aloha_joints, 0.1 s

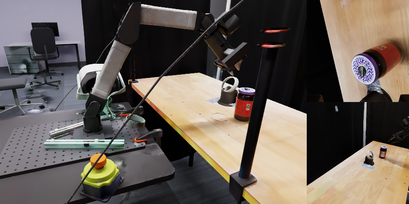R joints -8 118 112 -42 1 91, 559 -41 210, 66 -12 -74, -73 12 -67, 27. Camera 8 -718 398, 28 89 -37, 95 -30 0
[-0.144, 2.058, 1.949, -0.724, 0.023, 1.588, 0.37]

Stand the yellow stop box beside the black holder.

[-0.195, 1.927, 1.776, -0.702, 0.015, 1.341, 0.91]
